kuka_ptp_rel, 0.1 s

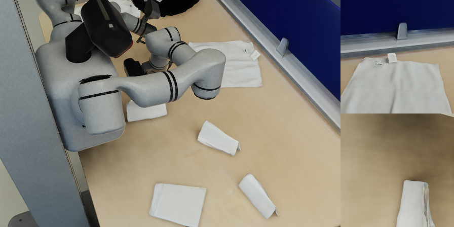R joints 87 98 -143 -93 -99 -62 92, 219 110 170, -3 37 -93, -7 92 38, 9. L joints 2 -122 59 96 126 63 -131, 424 327 143, 80 -21 -56, -24 -97 2, 64. Camera -70 -785 1082, 25 62 -74, 93 -37 0

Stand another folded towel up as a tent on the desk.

R: PTP_REL {A1 -2.84, A2 -1.03, A3 -0.62, A4 -1.72, A5 -1.08, A6 2.13, A7 -1.39}
R: GRIP(0.0)
